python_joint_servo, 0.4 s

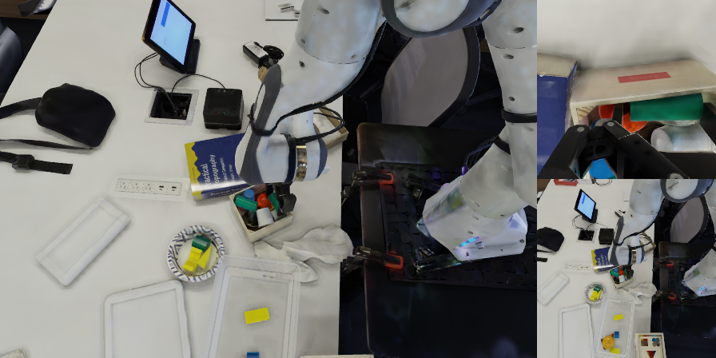R joints -24 42 15 -136 65 177 -107, 411 -73 59, 7 23 -97, -48 86 16, 72. Camera 416 327 933, 2 -48 -88, -100 -7 2
arm.servo_j([-0.419, 0.738, 0.261, -2.365, 1.132, 3.082, -1.868])
arm.gripper.move(0.072)

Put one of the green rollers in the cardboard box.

arm.servo_j([-0.419, 0.738, 0.261, -2.365, 1.132, 3.083, -1.868])
arm.gripper.move(0.029)
